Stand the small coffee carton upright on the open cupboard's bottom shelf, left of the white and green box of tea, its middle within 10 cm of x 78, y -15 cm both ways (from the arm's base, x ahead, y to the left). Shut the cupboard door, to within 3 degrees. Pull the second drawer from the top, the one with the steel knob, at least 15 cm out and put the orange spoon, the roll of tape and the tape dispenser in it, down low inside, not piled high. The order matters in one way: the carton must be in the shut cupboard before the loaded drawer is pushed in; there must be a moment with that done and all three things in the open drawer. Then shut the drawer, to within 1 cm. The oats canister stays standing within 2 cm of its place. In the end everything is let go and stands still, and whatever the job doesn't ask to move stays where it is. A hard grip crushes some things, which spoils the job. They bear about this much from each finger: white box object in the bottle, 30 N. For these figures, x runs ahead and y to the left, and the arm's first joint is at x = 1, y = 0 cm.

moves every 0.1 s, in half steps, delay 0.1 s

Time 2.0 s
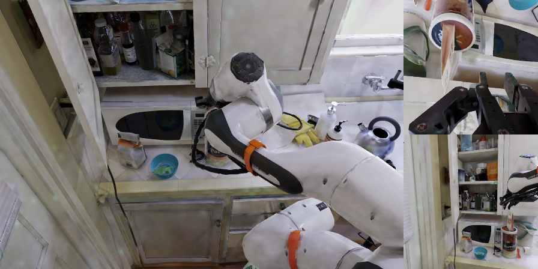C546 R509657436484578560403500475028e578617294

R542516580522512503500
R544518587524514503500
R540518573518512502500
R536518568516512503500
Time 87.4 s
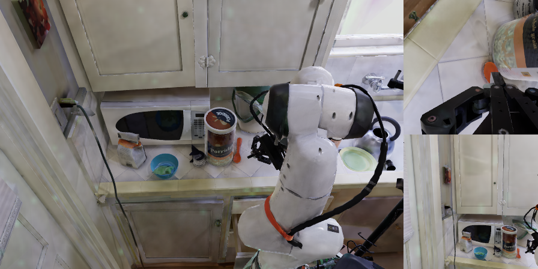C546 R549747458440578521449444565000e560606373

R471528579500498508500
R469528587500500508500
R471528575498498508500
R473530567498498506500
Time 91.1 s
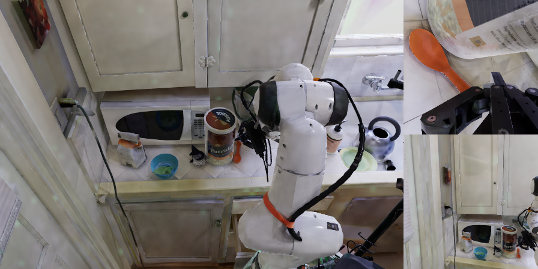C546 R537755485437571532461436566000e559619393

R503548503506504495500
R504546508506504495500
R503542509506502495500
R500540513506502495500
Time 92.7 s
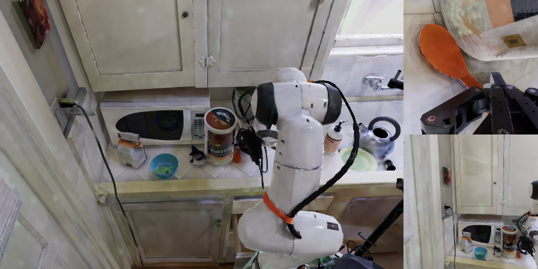C546 R537765486439572534461436566000e559624398

R504498501
hold
hold
hold
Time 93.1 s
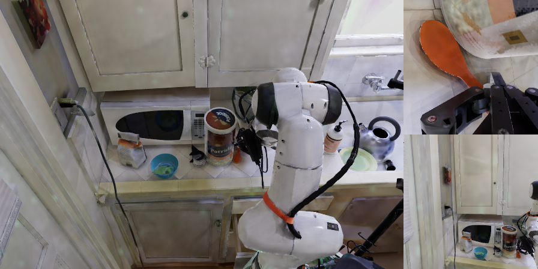C546 R537765486439572534461435565000e559624398

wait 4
R509502490
R519504485
R538504472
R552504460
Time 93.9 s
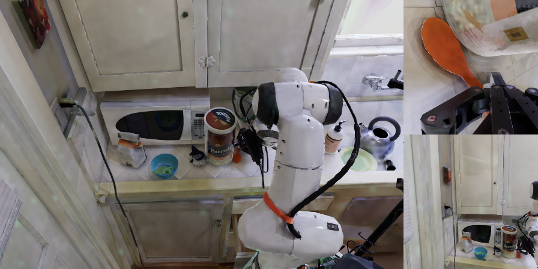C546 R539765486439571535461435565000e560624398

R560504449
R561504444
R553504443
R536504451496496499500
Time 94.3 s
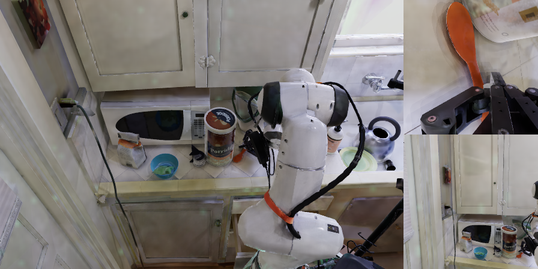C546 R547765484439570537463434565000e563623397

R527504452494494498500
R522504455494494498500
R521504454494494498500
R522504455494494498500
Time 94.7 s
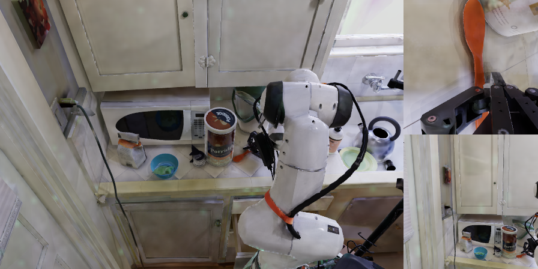C546 R550765482440570537463434565000e564623396

R522504455494494498500
R522504455494496498500
R522504455496496499500
R517504459496496499500
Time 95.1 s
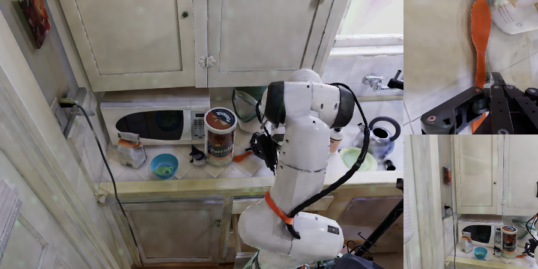C546 R553765480440571537462434565000e565622396

R512504462496494499500
R509504465494494498500
R506504468494496498500
R506504468494496498500
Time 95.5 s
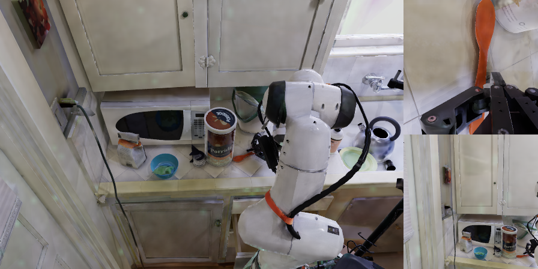C546 R554765479440571537462434565000e565622395

R506504468494496500500
R503504470494496500500
R501504475496496501500
R500504479
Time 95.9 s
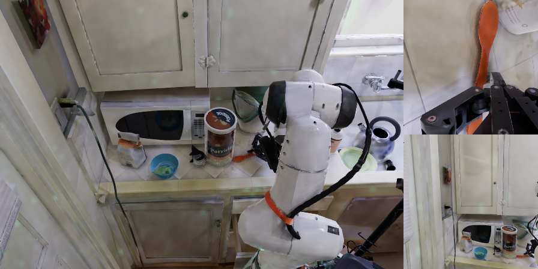C546 R554765477439571536461434565000e565621395

R498504487
R497504491
R496504492
R492470493496498492540
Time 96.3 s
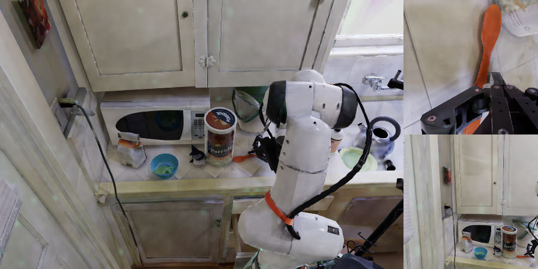C546 R555765476439571535461435565000e565620394

R489436495496496486540
R492432493492494472540
R493434496493492462534
R494442498493492454525
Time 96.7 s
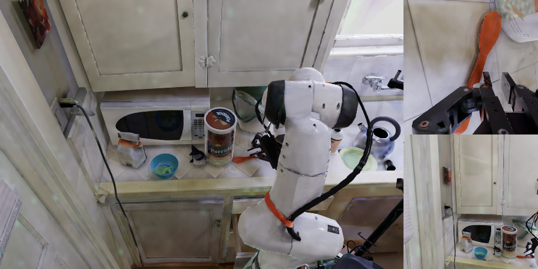C546 R555761473445578529451442565029e562617390

R497452497495490450516
R499460496495490450508
R501466496495492450500
R503468497496492451500
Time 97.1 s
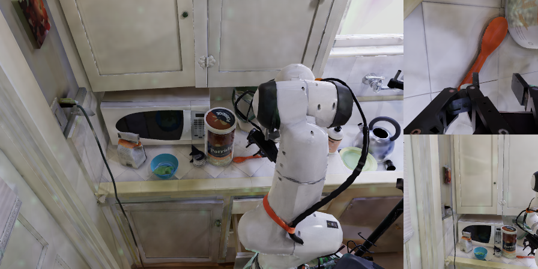C546 R555757471465591521432460562045e555612384

R505468497498492451500
R503466497498492451500
R503466499498492451500
R500464500500492454500
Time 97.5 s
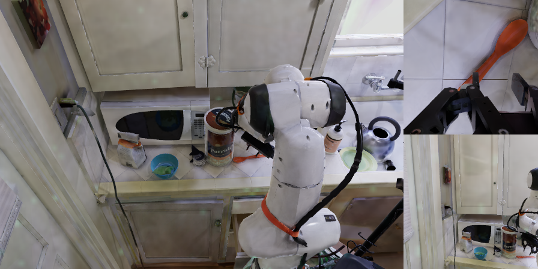C546 R557756468489598514420483557045e550610380

R498464499500492454500
R494470505503496470500
R493474510505500485500
R491478514506504495500
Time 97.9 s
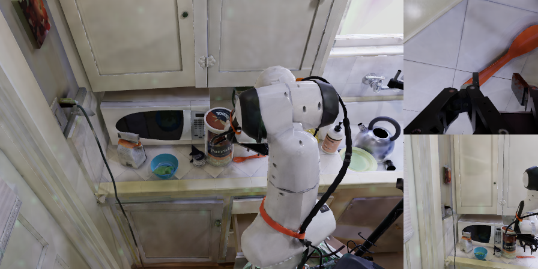C546 R557754466508599511415501552045e545609377

R497480518506504500500
R496480520506504500500
R492480519506504502500
R490482518506504502500
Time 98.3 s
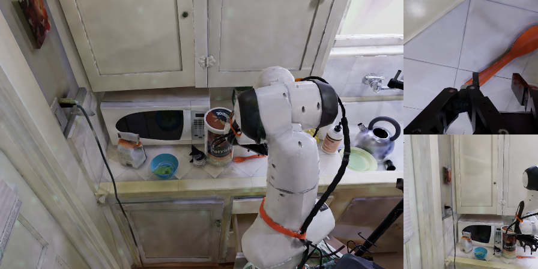C546 R558753466509599512415502553045e545609377

R491486516
R495492511
R500498508
R501502504
